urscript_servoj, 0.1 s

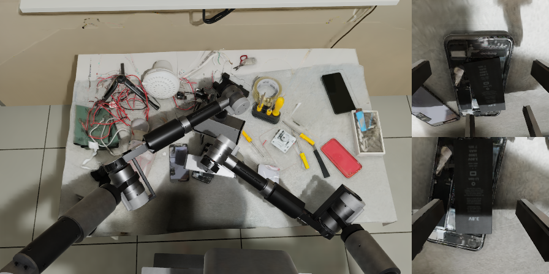R joints 142 -104 -145 -70 20 103 65, 444 39 42, 30 -3 -95, -14 -99 -1, 58. L joints -138 -111 149 -45 -38 98 -35, 517 34 41, -21 6 -98, -34 -94 1, 82. Camera 58 59 1228, 38 0 -92, 5 -100 2
servoj([2.4848, -1.8192, -2.5306, -1.2136, 0.3497, 1.7896, 1.1409]) # right
rq_move(73) # right
servoj([-2.4049, -1.9345, 2.6059, -0.7845, -0.6718, 1.7106, -0.6109]) # left
rq_move(0) # left

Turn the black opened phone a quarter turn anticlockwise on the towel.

servoj([2.4848, -1.8194, -2.5336, -1.2110, 0.3480, 1.7847, 1.1394]) # right
rq_move(77) # right
servoj([-2.4010, -1.9310, 2.6079, -0.7885, -0.6710, 1.7089, -0.6116]) # left
rq_move(2) # left
